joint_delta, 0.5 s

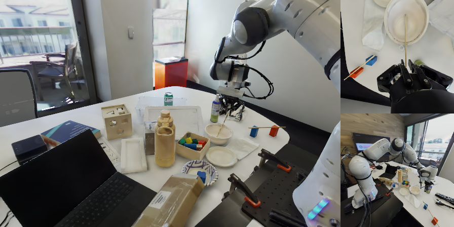R joints -9 59 -31 -92 40 139 14, 540 -397 112, -1 0 -100, 96 28 -1, 21. Camera 29 524 632, 65 -59 -47, -66 -75 3

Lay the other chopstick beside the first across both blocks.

R491517504522503499507501
